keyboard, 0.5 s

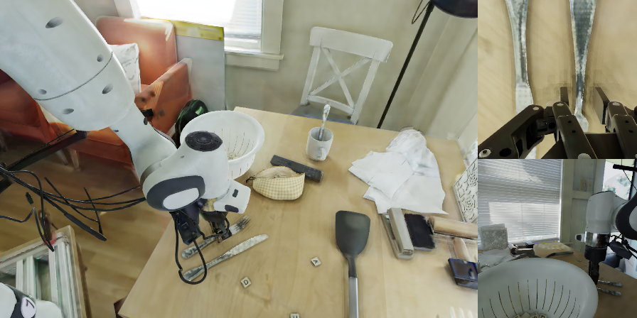R -72 666 388, 1 100 0, -50 0 87, 31. Camera 688, -2 70 72, 100 2 0

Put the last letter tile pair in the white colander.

> d31 r30 s51 q4 x1
